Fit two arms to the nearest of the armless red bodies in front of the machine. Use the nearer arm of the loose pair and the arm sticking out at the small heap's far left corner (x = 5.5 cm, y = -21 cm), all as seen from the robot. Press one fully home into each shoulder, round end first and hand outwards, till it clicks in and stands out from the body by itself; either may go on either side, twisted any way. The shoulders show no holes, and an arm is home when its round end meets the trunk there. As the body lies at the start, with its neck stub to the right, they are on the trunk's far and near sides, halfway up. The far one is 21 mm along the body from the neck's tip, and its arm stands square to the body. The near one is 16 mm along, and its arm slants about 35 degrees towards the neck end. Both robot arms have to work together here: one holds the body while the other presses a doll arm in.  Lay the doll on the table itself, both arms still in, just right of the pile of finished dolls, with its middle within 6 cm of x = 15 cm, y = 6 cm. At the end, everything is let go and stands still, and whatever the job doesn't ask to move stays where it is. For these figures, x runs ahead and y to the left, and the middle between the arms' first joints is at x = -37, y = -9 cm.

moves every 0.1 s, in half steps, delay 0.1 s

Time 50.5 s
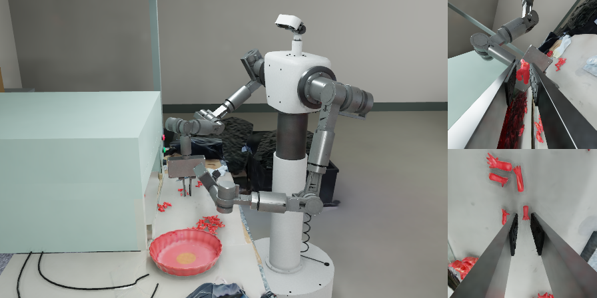C520 R456717694500600500599500517013e489655762 L474672662472496596551584518018e574675588

R500500500500500500493
R499500502500500500493
R500500500500500500493
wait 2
R500492500
R502484501
R502482501
R503482499
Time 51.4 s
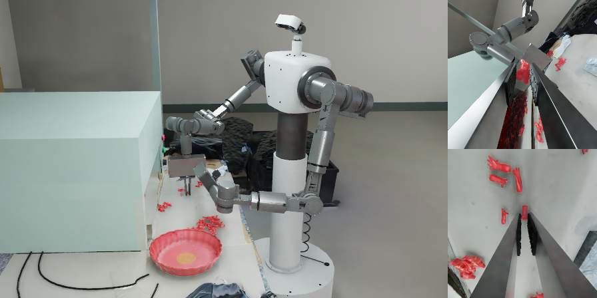C520 R457716694500600500598500518008e488655762 L474672662472496596551584518018e574675588

R510480499
R517478498
R520480497
R515484497
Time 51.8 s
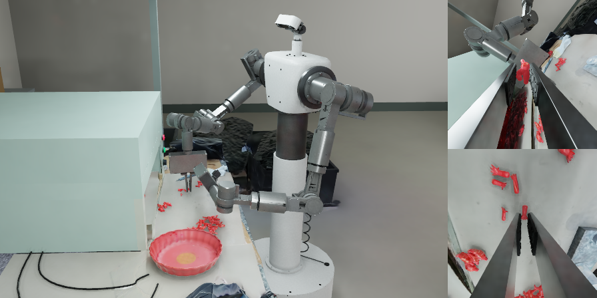C520 R458711694500600500599500517008e488655761 L474672662472496596551584518018e574675588

R515484497
R518480496
R518478496
R515484497
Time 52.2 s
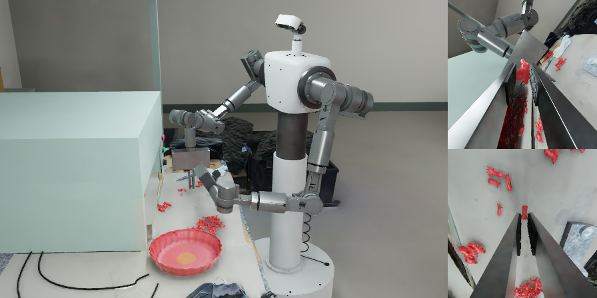C520 R462708694500600500599500517008e489655761 L474672662472496596551584518018e574675588

R512482495490502497493
R513478493482504492493
R516476493480506491493
R508484498487506495493
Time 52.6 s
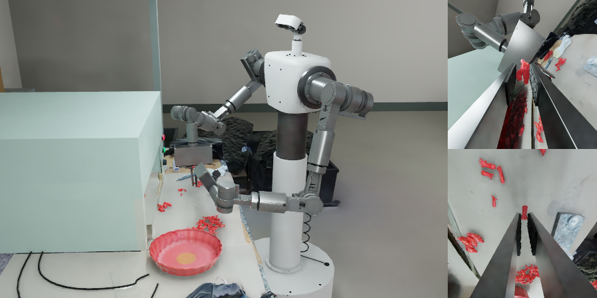C520 R465703692503600491599498516008e490657762 L474672662472496596551584518018e574675588

R506484494485504494493
R505478491482506492493
R505474491480506491493
R504482493485504494493e494510522
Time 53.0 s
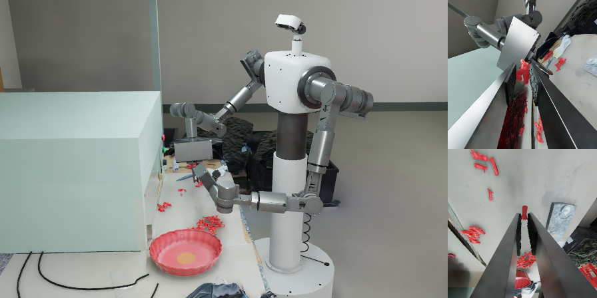C520 R467699690507598481599495513008e491660765 L474672662472496596551584518018e574675588

R502482492485504494493e492510523
R499476490482506495493
R499474490481506494493
R499480493483504493493
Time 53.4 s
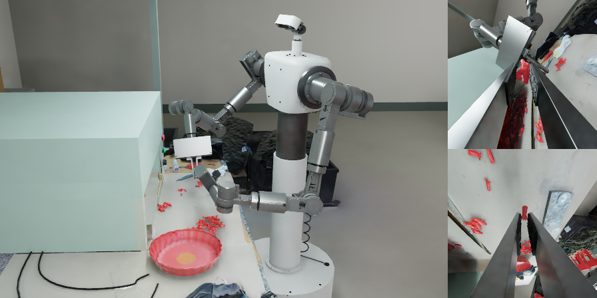C520 R467693688511594467599492510008e491662770 L474672662472496596551584518018e574675588

R499480493483504493493
R500476488482506492493
R500474488482506492493
R499478493485504494493e497508517
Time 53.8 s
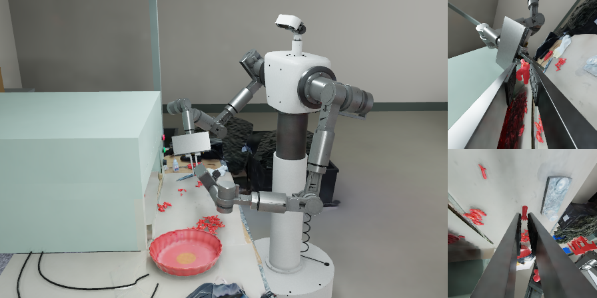C520 R467689686515588454599488508008e492665772 L474672662472496596551584518018e574675588

R500478491485504494493e498508520
R497476489482506492493
R500474488480506491493
R499480493485504494493
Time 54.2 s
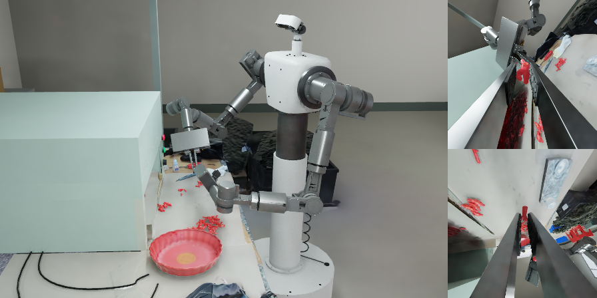C520 R467683684517580443598483506008e493667775 L474672662472496596551584518018e574675588

R499478493485504494493
R499474490482506492493
R500474488480506491493
R499480490485504494493
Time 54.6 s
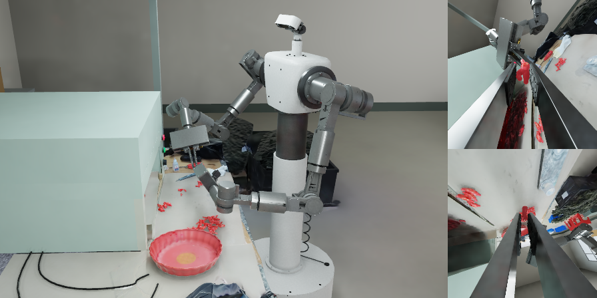C520 R467679682519573434598479505008e495669777 L474672662472496596551584518018e574675588

R498478492485504494493
R499474490481506494493
R501476489482506492493
R500480491485504494493e509510512
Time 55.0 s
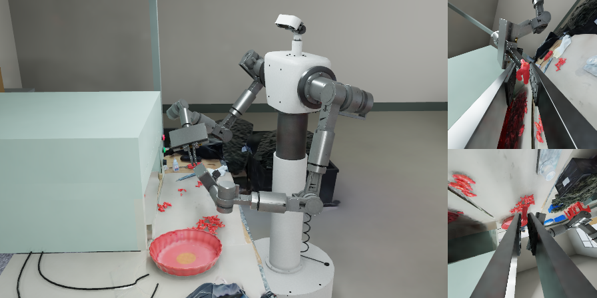C520 R466673680519561423597475504008e499671778 L474672662472496596551584518018e574675588

R498478492483504493493e509510512
R499474490482504492493
R499474490482506492493
R500478491485506494493
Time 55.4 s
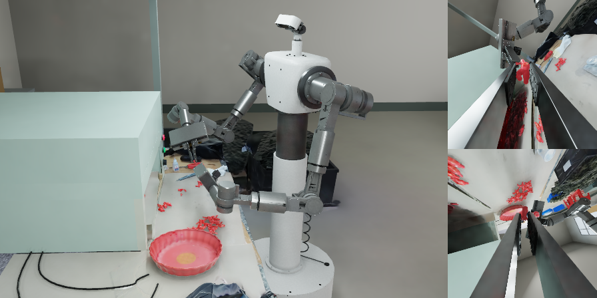C520 R465668678519550416595470504008e503674779 L474672662472496596551584518018e574675588

R501480489483506493493
R502476485477506492493
R502474485475506491493e527514509
R502478480473506487493e536516509
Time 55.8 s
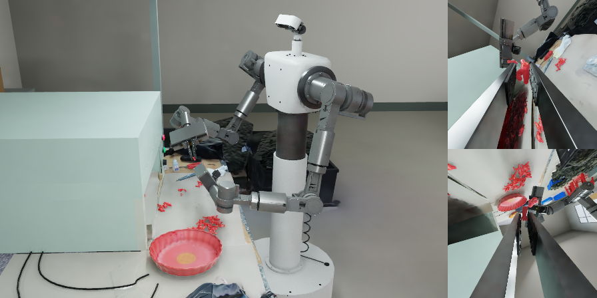C520 R465663675517536408594466505008e509676779 L474672662472496596551584518018e574675588

R503484479470508488493
R503494486480506491493
R505498487486504492493
R503500486485504494493
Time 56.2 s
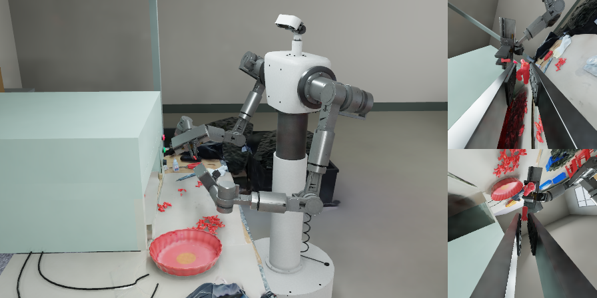C520 R466660672515519403592460507008e517679780 L474672662472496596551584518018e574675588

R505502487483504493493e524510511
R502500488485504494493e517510514
R504502489491502495493
R502502492490504494493
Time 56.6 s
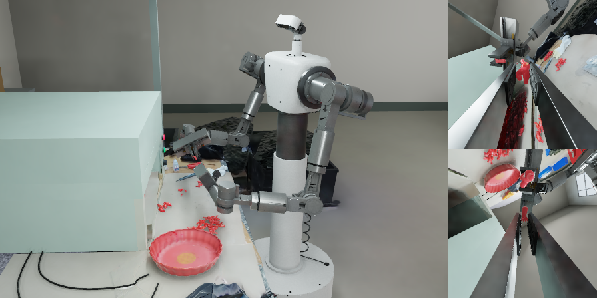C520 R467660669513507401590457509008e522681780 L474672662472496596551584518018e574675588

R502502492487504495493
R505504491487504495493e517508510
R504504493490504494493e511508513
R507502492490502494493
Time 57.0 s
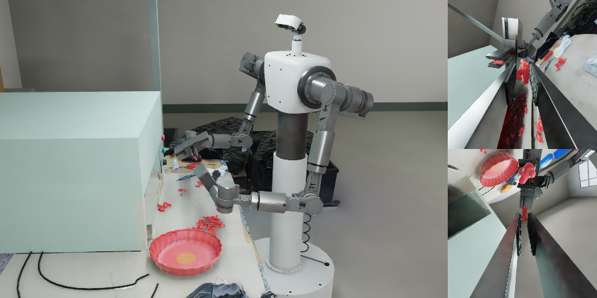C520 R467660667510498401589455510008e526681780 L474672662472496596551584518018e574675588

R501502494490502497493
R502502497495502497493
R501502498e494504515
R501504498e489506519
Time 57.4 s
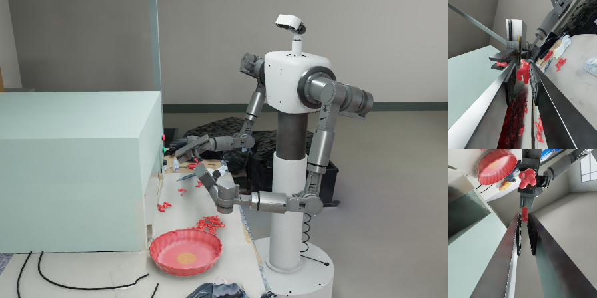C520 R468661666509493401588454511008e528682781 L474672662472496596551584518018e574675588

R503506499
R500504500
R502504497
R502504497
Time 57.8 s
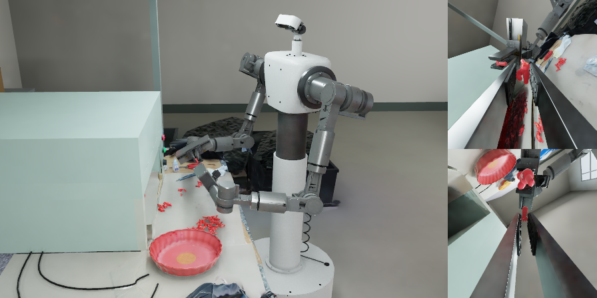C520 R468661666509492401588453511008e528683783 L474672662472496596551584518018e574675588

R503504499e489504515
Re487506518
R502506501
R502504501
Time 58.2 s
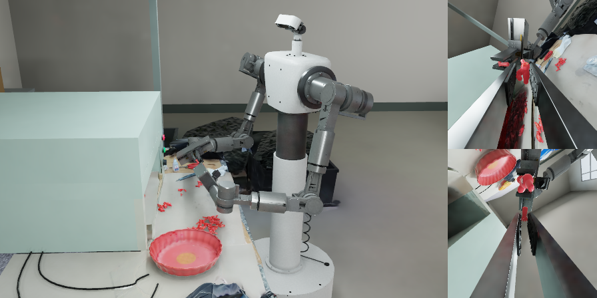C520 R469662665509492401588454511008e527683785 L474672662472496596551584518018e574675588

R502504501
R500504500
Re492502509
Re492502509
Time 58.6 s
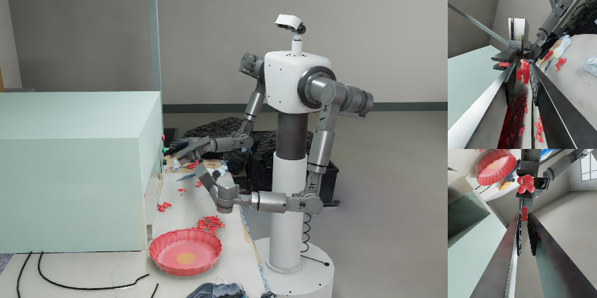C520 R469663665509492401588454511008e527684785 L474672662472496596551584518018e574675588

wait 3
R503502499
R504502497
R504502497
R504504497
R502504497
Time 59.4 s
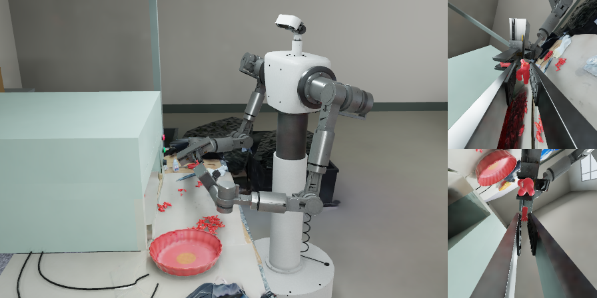C520 R469663665508492401588454511008e527684786 L474672662472496596551584518018e574675588

R502504497e491502511
R504502497e490502513
R503504499
R503504499
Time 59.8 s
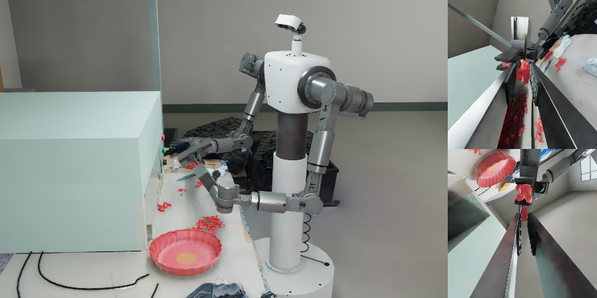C520 R470664664509492401588453511008e527684787 L474672662472496596551584518018e574675588

R504502497
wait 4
R502502501
R503506499
R504508500
R504508500
R504508500
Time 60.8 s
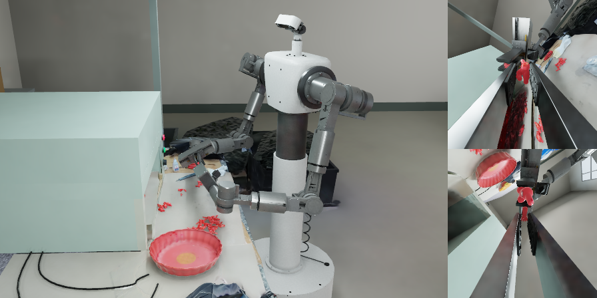C520 R470665665508492401588454511008e527685788 L474673662472496596551584518018e574675588

R504506500
R504506500e494502510
R503506499e493502512
R502506501
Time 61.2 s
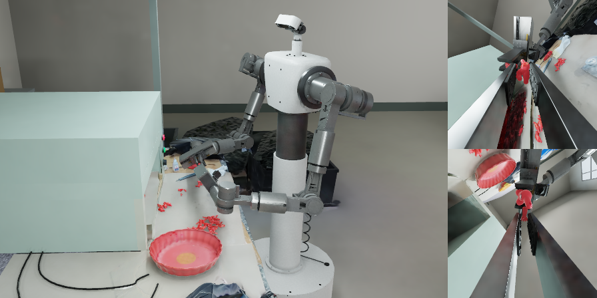C520 R471666664508492401588453511008e527685788 L474673662472496596551584518018e574675589

R503506502
R504506500
R503504499
R503506499
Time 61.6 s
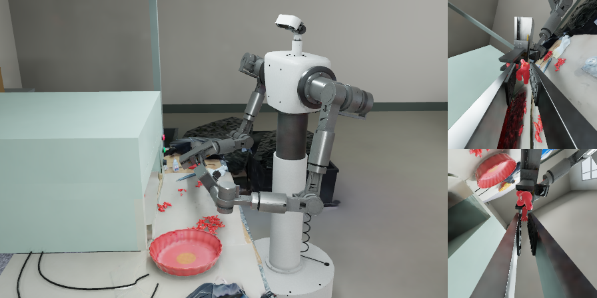C520 R472667664508492401588453511008e527685789 L474673662472496596551584518018e574675589

R504506500
R502504501
R503506499
R504506500
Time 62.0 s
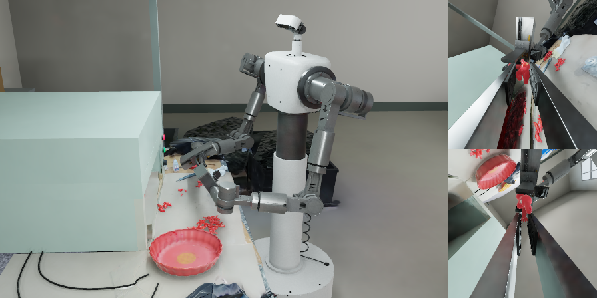C520 R472667664508492401588453511008e528685789 L474673662472496596551584518018e574675589

R504506500e494502510
R503504499e492502509
hold
hold
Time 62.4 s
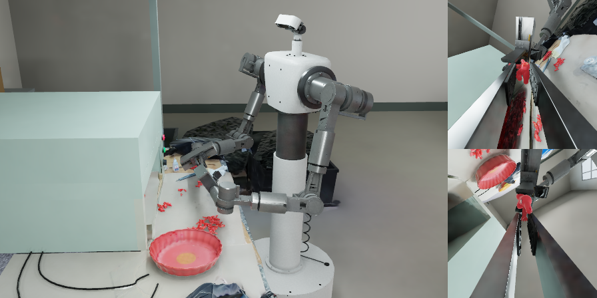C520 R472668664508491401588453511008e527685791 L475674662472497596552584518018e575675588

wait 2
R497496501
R493488501
R495490502500498500514
R497496501500500500509
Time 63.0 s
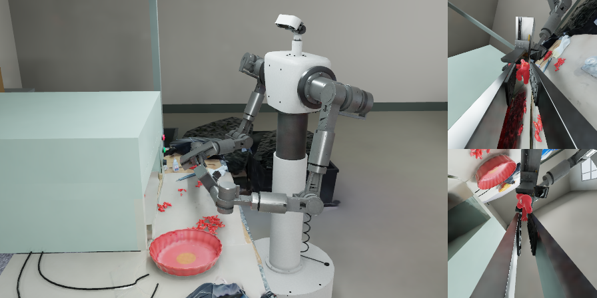C520 R472667664508492401588453511012e527685791 L474673662472496596551584518018e575675588

hold
hold
hold
hold
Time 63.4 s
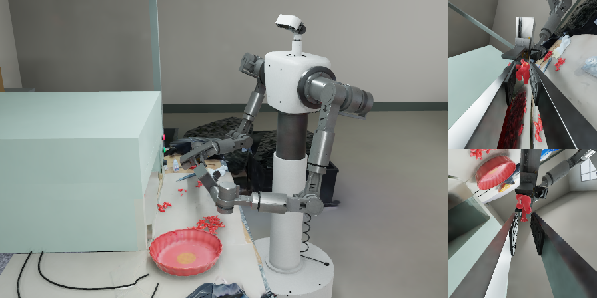C520 R472667664509492401588453511017e526685791 L474673662472496596551584518018e575675588

hold
R495494509
R492490518
R490488522
R489488524
R489488524
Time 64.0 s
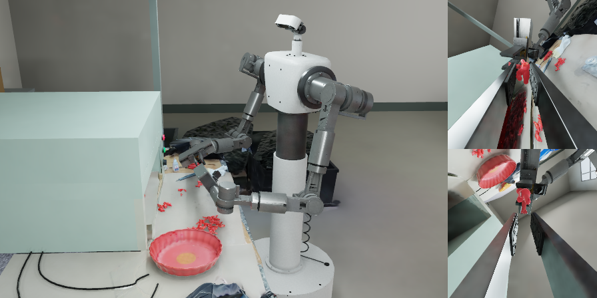C520 R470665668509492401588453511017e525686793 L474673662472496596551584518018e575675588

R489488524
R492492514
R502500517503494511509 L499502502498500495490
R510502524505488524509 L497506501496500491490
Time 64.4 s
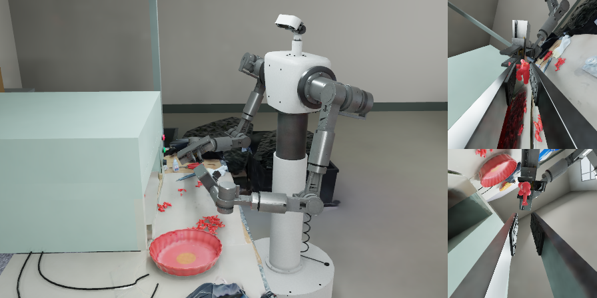C520 R469664671508493401588453511017e524686795 L474673662472496596551584518018e575675588

R505504524505490524500 L497506501497500494490
R508504523508490523506 L497506501498500492490
R509504525509490525506 L497508501497500489490
R506502522506490522500 L499506502496500491490
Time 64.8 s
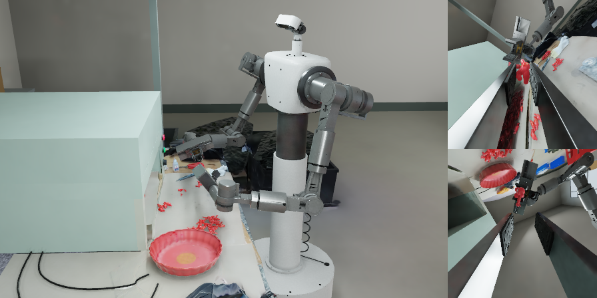C520 R471664677518500402594469517031e517685800 L474674663472500596557580517018e574674587

R508504523507490520506 L499506502496502491490
R509504525509490525506 L497508501497502489490
R506504522508492523500 L497506501498500492490
R505506524508492523507 L497508501498500492490
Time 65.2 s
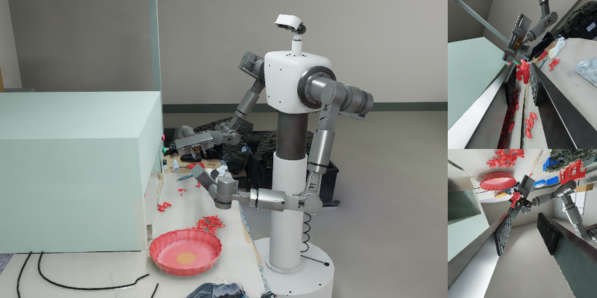C520 R473665682524508403596484523037e510684805 L473675663473504596562577515018e573673585

R507508525510490526507 L497508501497500489490
R504508521509492521500 L497506501496500491490
R503508520509492521506 L497508501496502491490
R502512524510490526506 L497508501497502489490
